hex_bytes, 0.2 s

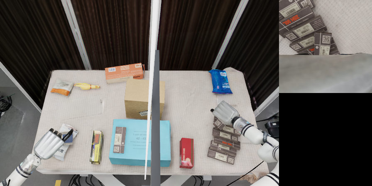R 395 1073 470, 11 99 10, -72 1 69, 67, tips -21 81 131, -34 135 145, -31 76 88, -43 78 70, -59 76 60. L -334 994 344, 35 76 55, 68 -61 41, 86, tips 2 73 138, 15 144 149, 19 75 87, 34 77 76, 49 78 63. Camera 1200, -1 87 49, 100 1 0

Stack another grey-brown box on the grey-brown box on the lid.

74F7C588080E7EE84350C80080080080080080080080080080080080080080080080080080080080080022E800800800800800800800800800800800800800800800
